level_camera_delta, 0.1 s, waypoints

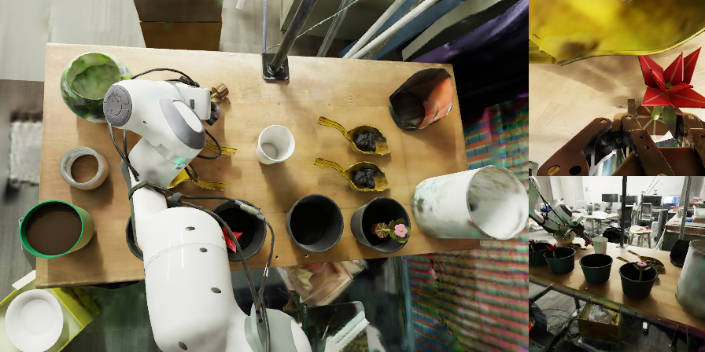R 31 816 337, 48 79 39, -65 2 76, 28. Camera 842, 20 97 16, 98 -21 0

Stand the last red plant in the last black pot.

R494503505499499504499
